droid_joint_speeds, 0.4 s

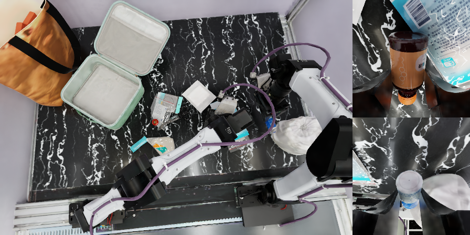R joints -6 112 79 -67 3 -19, 279 -354 59, -17 -3 -98, 24 -97 -1, 28. L joints -64 141 121 -53 -16 -42, 254 -149 22, 37 -12 -92, -34 -94 -1, 45. Camera 146 3 768, 22 -2 -97, -9 -100 0

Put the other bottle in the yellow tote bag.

[0.00, 0.00, 0.00, 0.00, 0.00, 0.00, 1.00, 0.00, -0.02, 0.04, -0.05, 0.02, 0.01, 1.00]
